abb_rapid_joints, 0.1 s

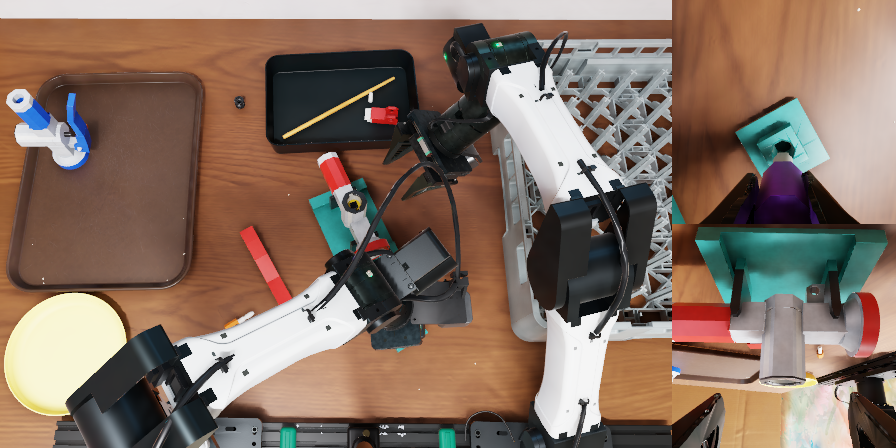R joints 15 128 114 -84 -39 78, 371 -48 147, -25 59 -77, -91 -41 -2, 58. L joints -57 95 62 -40 11 28, 174 -60 93, 2 -34 -94, -100 -7 0, 20. Camera 29 38 898, 34 1 -94, 1 -100 0
T_ROB_R: MoveAbsJ [15.1,127.7,114.0,-83.5,-39.1,77.5], vmax, fine, tool0;
T_ROB_R: g_MoveTo 57.6;
T_ROB_L: MoveAbsJ [-56.6,95.0,62.2,-40.4,10.6,28.2], vmax, fine, tool0;
T_ROB_L: g_MoveTo 19.7;

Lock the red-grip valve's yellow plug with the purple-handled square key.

T_ROB_R: MoveAbsJ [15.9,129.5,114.3,-83.2,-44.0,78.9], vmax, fine, tool0;
T_ROB_R: g_MoveTo 58.2;
T_ROB_L: MoveAbsJ [-56.6,95.0,62.2,-40.3,10.6,28.2], vmax, fine, tool0;
T_ROB_L: g_MoveTo 8.2;
